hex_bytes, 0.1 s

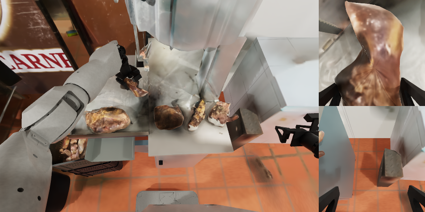R 560 648 253, -3 65 76, 100 0 4, 89. L -157 713 541, 20 96 -19, -68 0 -73, 75. Base. Head 0 61. Camera 880, 0 87 49, 100 0 0

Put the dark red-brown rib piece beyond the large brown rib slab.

8008008008008008000317A884E7E77F27E17E99CB800800800800800
